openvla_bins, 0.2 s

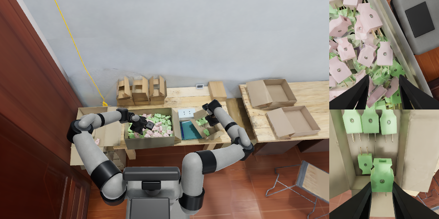R 311 94 1280, 5 51 86, 87 -44 21, 27. L -135 136 1240, 28 62 73, -40 77 -50, 42. Camera 1239, 1 -54 -84

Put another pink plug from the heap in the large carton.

128 142 151 129 128 128 13 131 134 136 128 128 128 117
